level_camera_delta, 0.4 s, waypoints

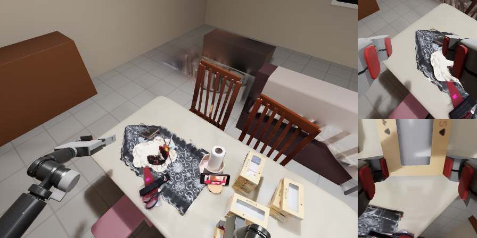R 196 1023 108, -12 99 6, -35 1 -94, 89. L -407 755 529, 0 69 73, 100 -3 3, 105. Base. Camera 1048, 0 75 66, 100 0 0

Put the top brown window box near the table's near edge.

R501504501500500500498 L500500500500500500501 B500500500
